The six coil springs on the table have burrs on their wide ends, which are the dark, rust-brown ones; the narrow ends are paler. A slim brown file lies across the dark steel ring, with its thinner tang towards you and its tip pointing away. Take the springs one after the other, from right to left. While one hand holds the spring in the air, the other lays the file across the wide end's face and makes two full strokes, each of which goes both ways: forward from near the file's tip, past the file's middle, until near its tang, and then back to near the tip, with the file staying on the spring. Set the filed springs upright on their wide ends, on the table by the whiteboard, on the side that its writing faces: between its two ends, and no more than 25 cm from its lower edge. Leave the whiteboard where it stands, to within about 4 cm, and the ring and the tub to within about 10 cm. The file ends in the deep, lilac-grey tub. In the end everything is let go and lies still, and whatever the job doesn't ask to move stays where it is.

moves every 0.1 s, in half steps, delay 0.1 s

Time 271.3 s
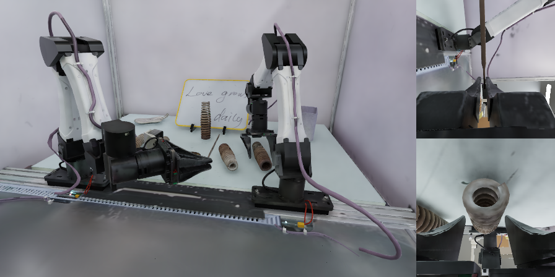C521 R548599455500596473600500501062 L501564377588503547507400494004

R500498500500498500460
R500498500500498500460
R500498500500500500460
R500498500500500500460
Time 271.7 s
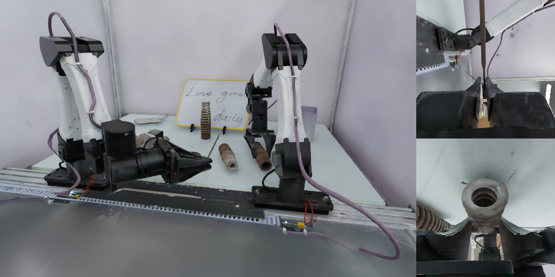C521 R548599455500596473600500501047 L501564377588503547507400494004

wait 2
R500488500
R500476500
R500448500
R502422500
R496392501505496503490
R490372502509492509490
R486364498512488512490
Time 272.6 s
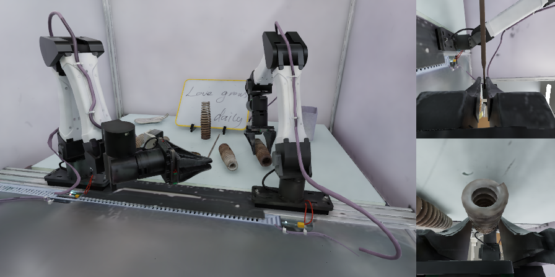C521 R548592456500597474600500502047 L501564377588503547507400494004

R474372490516480522490
R463384486519472527490
R452398481522466535490
R445406486524464539490
